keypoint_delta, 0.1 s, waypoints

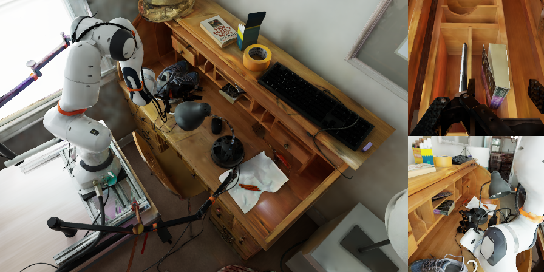R -14 1078 873, 99 1 -12, -1 100 0, 67. Camera 1446, 0 86 50, 100 0 0

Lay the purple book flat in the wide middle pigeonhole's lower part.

R499496500500506495499497495
